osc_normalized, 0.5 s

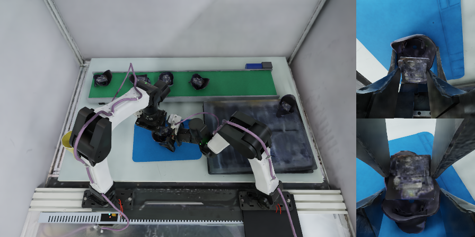R 273 94 30, 28 93 -25, 96 -29 1, 76. L 276 109 92, 2 7 -100, 95 -31 0, 39. Camera -173 9 950, 50 2 -86, 1 -100 -2

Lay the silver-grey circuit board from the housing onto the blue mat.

[0.001, 0.000, 0.001, 0.000, 0.000, 0.000, -0.47, 0.131, 0.314, -0.123, 0.151, 0.004, -0.004, 0.34]
